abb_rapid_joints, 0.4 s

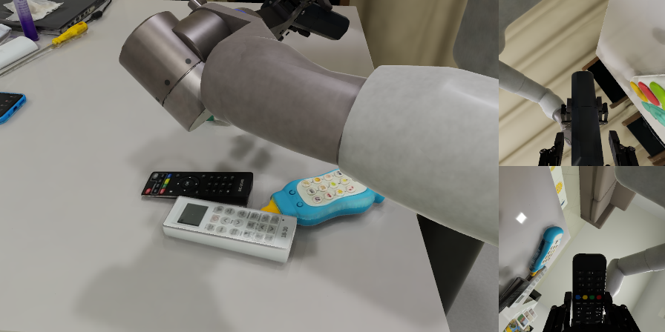R joints 76 49 -96 -93 -91 -45 -57, 297 -7 170, -42 85 -32, -57 3 82, 39. L joints -48 48 56 -87 113 -55 72, 330 55 190, -34 -92 -21, 57 -2 -82, 57. Camera 339 627 417, 6 -77 -64, -100 -8 1
T_ROB_R: MoveAbsJ [76.4,48.6,-95.7,-92.9,-91.2,-45.1,-57.2], vmax, fine, tool0;
T_ROB_R: g_MoveTo 39.4;
T_ROB_L: MoveAbsJ [-47.5,48.4,55.9,-86.8,112.8,-54.9,71.7], vmax, fine, tool0;
T_ROB_L: g_MoveTo 56.7;

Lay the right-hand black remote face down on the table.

T_ROB_R: g_MoveTo 0.0;
T_ROB_L: MoveAbsJ [-51.7,47.3,61.9,-87.4,105.7,-53.2,65.9], vmax, fine, tool0;
T_ROB_L: g_MoveTo 55.3;
